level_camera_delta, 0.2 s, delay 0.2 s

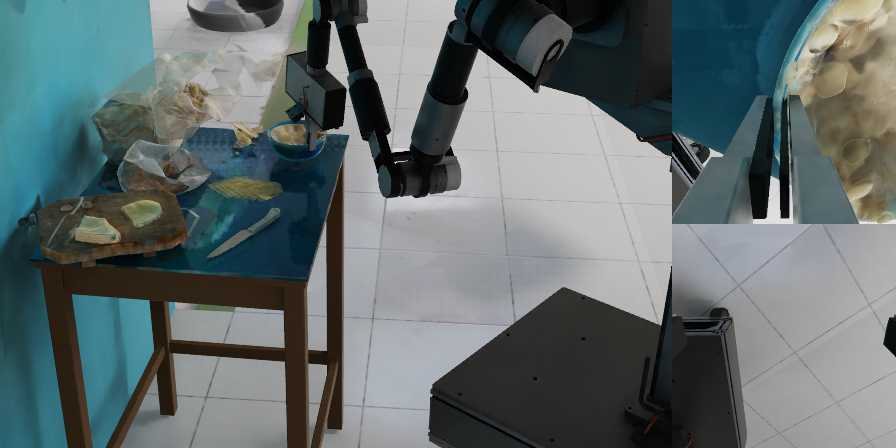R 489 863 2320, 2 100 -1, 67 0 74, 82. L -49 841 1919, -8 98 18, -50 -19 84, 3. Base. Head 32 43. Camera 895, 0 47 88, 100 0 0

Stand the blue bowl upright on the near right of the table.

R500500500 L519494515522441487497 B500500500
